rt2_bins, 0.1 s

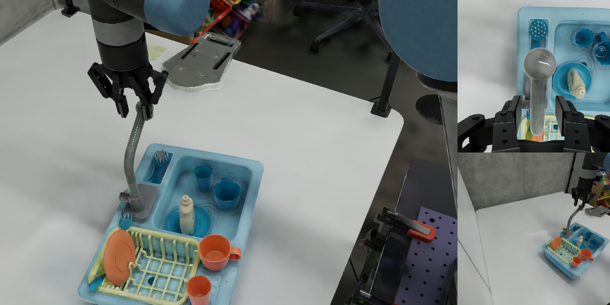R 660 9 313, -1 0 -100, -96 -28 1, 33. Camera 215 508 887, 31 -61 -73, -89 -46 0

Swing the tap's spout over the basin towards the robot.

0 128 128 124 128 128 127 156
